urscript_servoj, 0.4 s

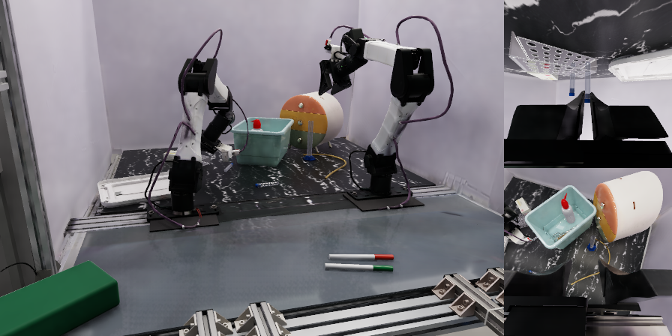R joints 3 64 72 -38 -16 -7, 323 -246 300, 82 31 -49, 35 -94 -1, 58. L joints -24 116 84 -63 -34 84, 376 267 84, 19 53 -82, -94 34 0, 11. Camera -997 335 456, 93 -21 -31, -22 -98 0
servoj([0.0453, 1.1159, 1.2488, -0.6699, -0.2877, -0.1245]) # right
rq_move(90) # right
servoj([-0.4176, 2.0230, 1.4681, -1.0989, -0.6000, 1.4638]) # left
rq_move(224) # left

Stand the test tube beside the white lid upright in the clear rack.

servoj([-0.4169, 2.0378, 1.4432, -1.0557, -0.5993, 1.4639]) # left
rq_move(255) # left
